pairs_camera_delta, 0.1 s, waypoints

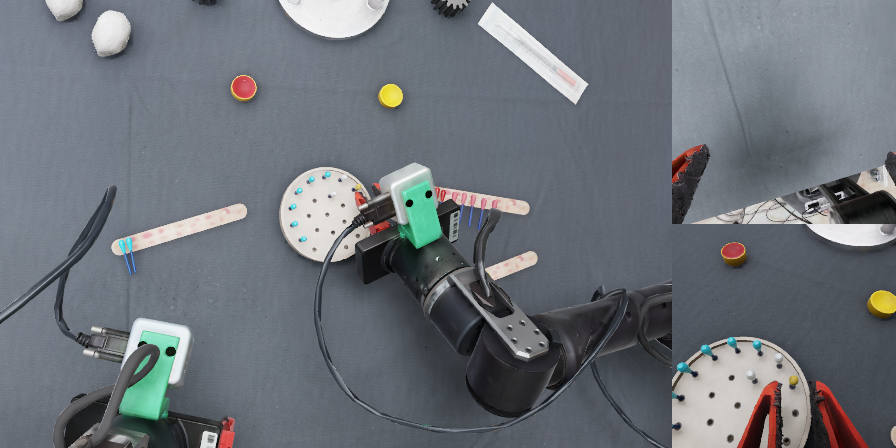R 35 -24 697, -47 -63 61, 88 -41 26, 13. L -142 160 567, -2 -2 100, 98 20 2, 99. Camera 719, 24 -10 -97

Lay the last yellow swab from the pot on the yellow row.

R: position x=-4 y=-3 z=+7 rotation rx=+0.1 ry=+0.0 rz=+0.0 grip=-1
